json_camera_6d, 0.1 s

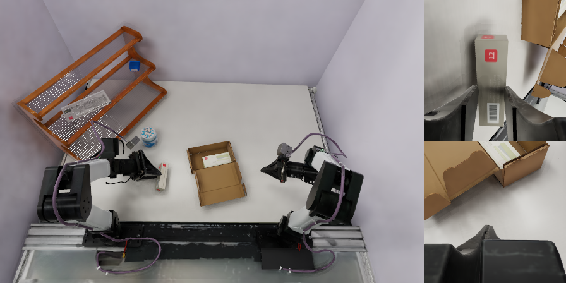R 197 107 980, -92 -12 37, 31 -80 51, 0. L -220 125 1002, 74 2 68, 61 -44 -65, 30. Camera 969, 5 -52 -85
{"right": {"position": [0.197, 0.107, 0.980], "rotation": [-0.235, -0.582, -0.778, 0.312, -0.804, 0.507], "gripper": 0.000}, "left": {"position": [-0.220, 0.125, 1.002], "rotation": [-0.284, -0.897, 0.339, 0.614, -0.441, -0.654], "gripper": 0.030}}

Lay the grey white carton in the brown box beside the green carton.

{"right": {"position": [0.197, 0.108, 0.980], "rotation": [-0.234, -0.581, -0.780, 0.311, -0.805, 0.506], "gripper": 0.000}, "left": {"position": [-0.213, 0.124, 0.999], "rotation": [-0.266, -0.898, 0.350, 0.453, -0.437, -0.777], "gripper": 0.019}}
